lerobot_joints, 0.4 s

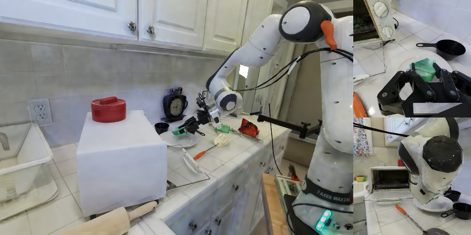R joints -19 15 -13 -132 102 133 41, 573 -213 70, 79 33 -52, 38 -93 -1, 49. Camera 315 636 417, 30 -90 -30, -94 -34 6
{"j1.pos": -19.4, "j2.pos": 14.8, "j3.pos": -13.0, "j4.pos": -132.0, "j5.pos": 101.5, "j6.pos": 132.9, "j7.pos": 41.1, "grip.pos": 56}

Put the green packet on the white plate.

{"j1.pos": -19.2, "j2.pos": 15.6, "j3.pos": -12.9, "j4.pos": -131.4, "j5.pos": 102.0, "j6.pos": 133.0, "j7.pos": 40.3, "grip.pos": 11}
